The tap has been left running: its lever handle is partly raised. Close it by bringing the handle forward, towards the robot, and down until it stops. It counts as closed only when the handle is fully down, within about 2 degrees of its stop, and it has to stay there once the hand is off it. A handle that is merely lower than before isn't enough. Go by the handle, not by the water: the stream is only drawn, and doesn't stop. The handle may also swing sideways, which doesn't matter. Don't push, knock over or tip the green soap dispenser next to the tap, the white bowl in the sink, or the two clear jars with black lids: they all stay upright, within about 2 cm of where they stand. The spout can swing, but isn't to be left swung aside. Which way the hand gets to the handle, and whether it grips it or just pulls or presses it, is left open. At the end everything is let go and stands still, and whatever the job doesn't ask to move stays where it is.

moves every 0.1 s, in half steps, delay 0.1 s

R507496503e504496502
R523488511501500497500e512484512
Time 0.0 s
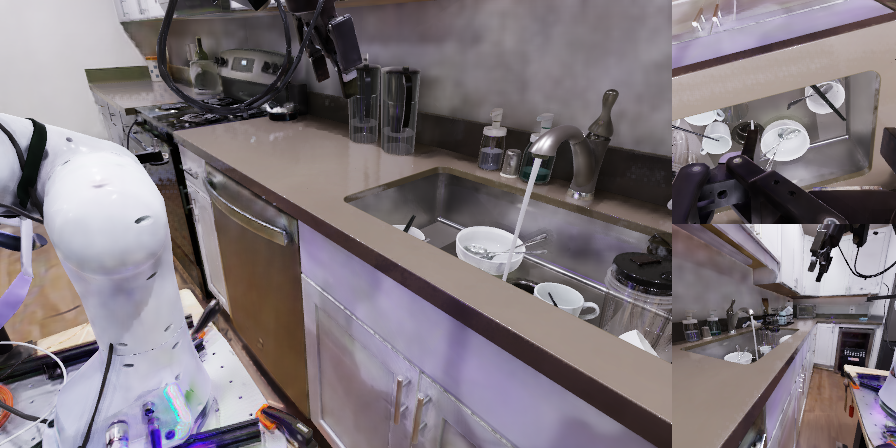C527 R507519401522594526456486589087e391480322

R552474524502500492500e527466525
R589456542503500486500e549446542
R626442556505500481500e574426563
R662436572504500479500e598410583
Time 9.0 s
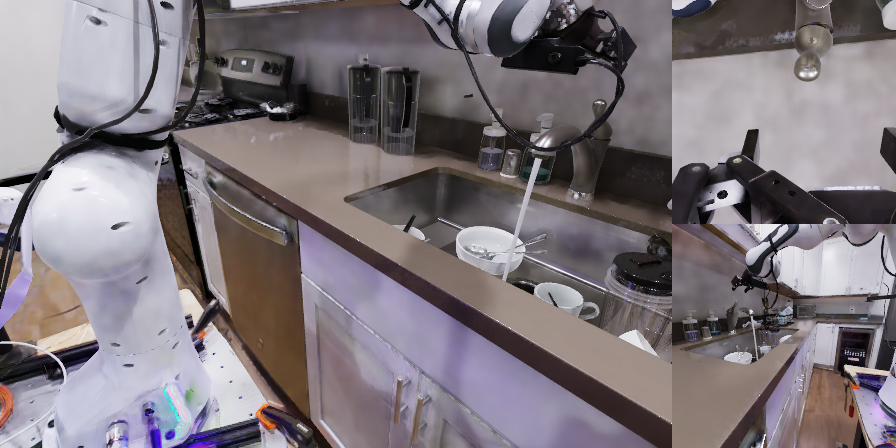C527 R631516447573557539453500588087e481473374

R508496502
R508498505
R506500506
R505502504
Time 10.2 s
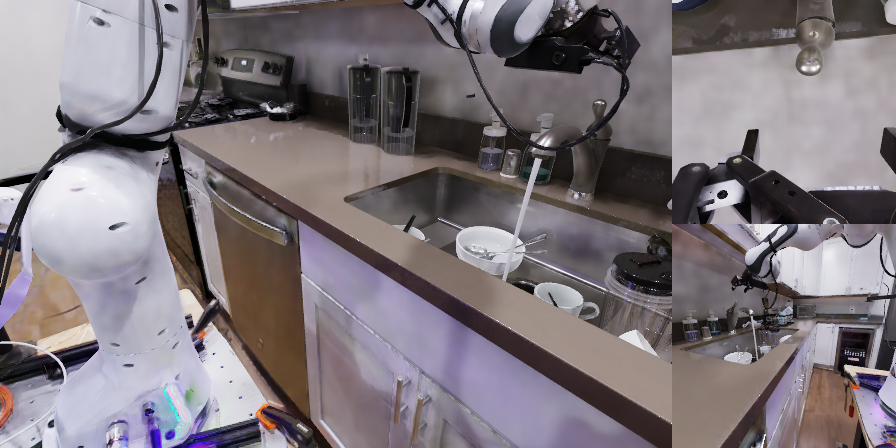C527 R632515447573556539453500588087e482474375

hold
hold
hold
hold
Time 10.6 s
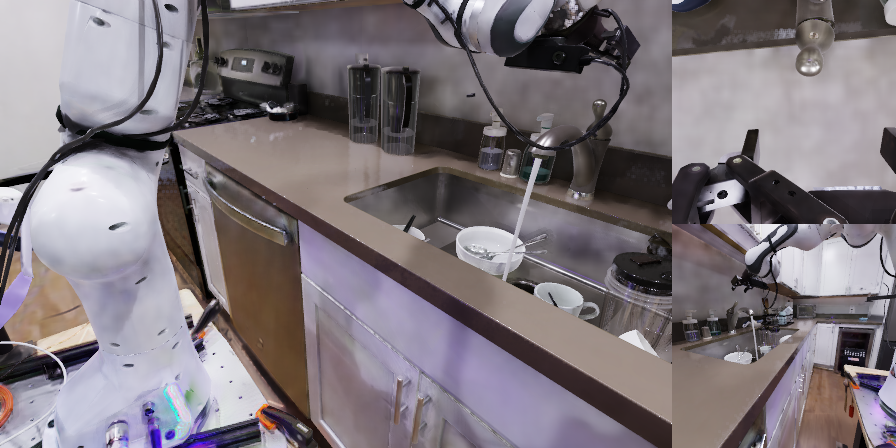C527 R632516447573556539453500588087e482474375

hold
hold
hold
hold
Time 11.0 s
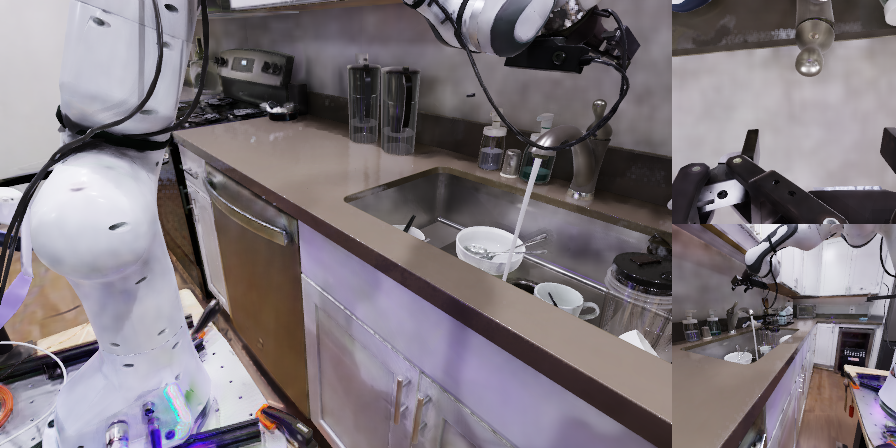C527 R632516447573556539453500588087e482474375

hold
hold
hold
hold
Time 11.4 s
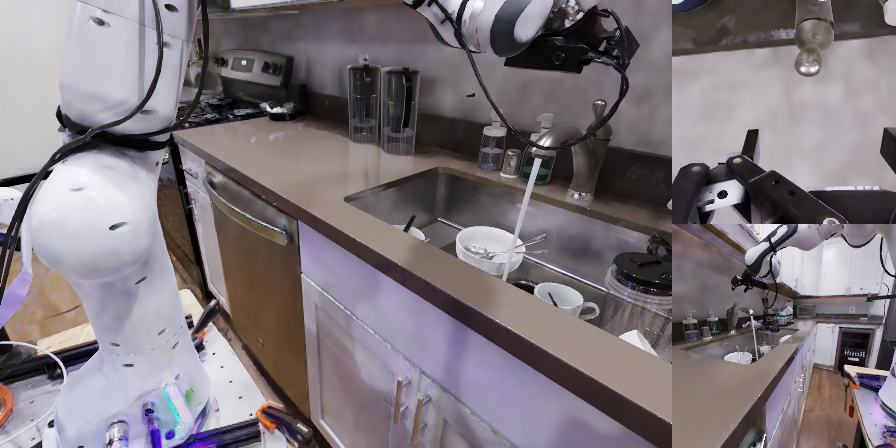C527 R632516447573556539453500588087e482474375

done
